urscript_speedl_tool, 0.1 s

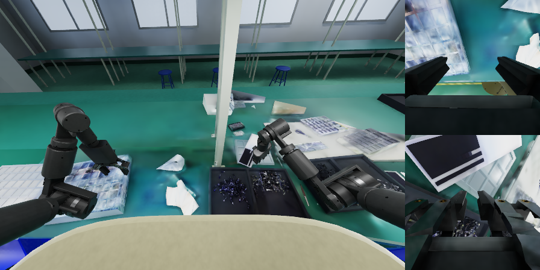R 334 681 504, 30 89 35, 77 -44 46, 19. L -416 564 346, 1 100 -2, 100 -1 0, 78. Base. Camera 746, -2 68 73, 100 3 0

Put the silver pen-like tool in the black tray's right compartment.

speedl(in_tool([-0.087, 0.235, 0.107, 0.67, -0.28, 0.91]), a=5) # right
rq_move(183) # right
speedl(in_tool([0.000, 0.000, 0.000, 0.00, 0.00, 0.00]), a=5) # left
rq_move(0) # left
set_base([0.000, 0.000, 0.00])
